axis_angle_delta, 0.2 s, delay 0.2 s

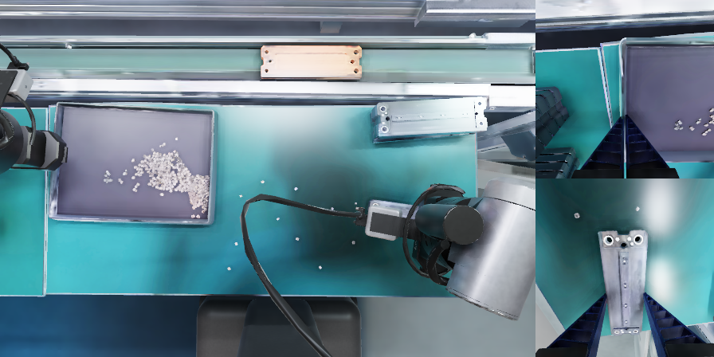R 260 -239 18, 1 0 -100, 99 -14 1, 53. L 361 356 23, 0 0 -100, -3 -100 0, 4. Camera 302 -1 704, 4 1 -100, 0 -100 -1

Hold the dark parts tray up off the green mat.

right position: 0.0 0.0 0.6; gripper: 1.2
left position: -0.1 0.1 1.0; rotation: -0.26 -0.90 -0.35 0.3; gripper: 0.0
